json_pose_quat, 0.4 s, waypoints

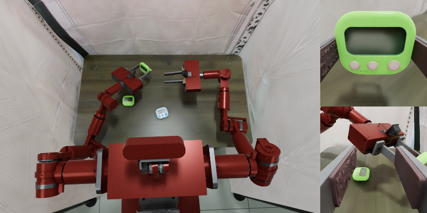R 458 -62 199, 0 100 -10, 100 0 0, 38. L 556 62 121, 67 -67 -33, -69 -72 8, 69. Camera -16 -18 1202, 30 0 -95, -4 -100 -1
{"right": {"position": [0.458, -0.062, 0.199], "rotation": [0.475, -0.524, -0.523, -0.476], "gripper": 0.038}, "left": {"position": [0.556, 0.062, 0.121], "rotation": [0.243, 0.767, -0.281, 0.523], "gripper": 0.069}}

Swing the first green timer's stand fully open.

{"left": {"position": [0.594, 0.083, 0.082], "rotation": [0.109, 0.823, -0.133, 0.541], "gripper": 0.054}}
